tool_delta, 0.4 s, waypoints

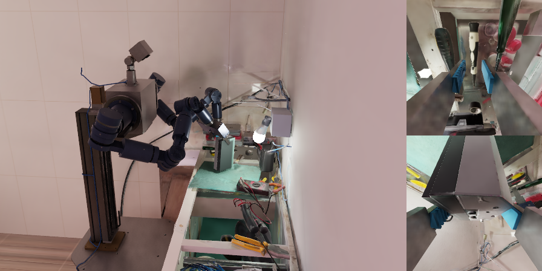R 106 676 1772, 48 77 42, -65 -1 76, 59. L 94 798 2004, 8 100 -1, 9 0 100, 26. Camera 845, 0 34 94, 100 0 0

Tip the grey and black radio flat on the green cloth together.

R506557494513498513460 L500500500500500500499
